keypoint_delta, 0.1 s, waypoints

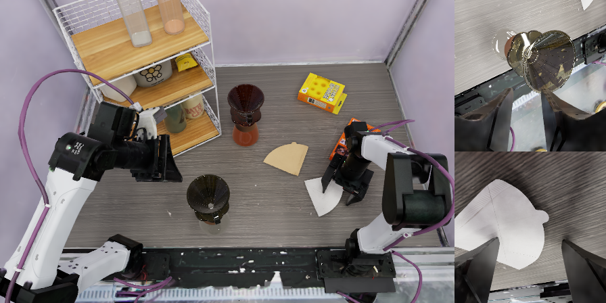R 295 945 384, -3 100 -1, 85 2 -53, 71. L -156 684 332, 54 78 32, 84 -48 -25, 30. Camera 958, -3 87 50, 100 4 0

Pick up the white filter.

R498502502496499506505501503 L499500500505497498498501502
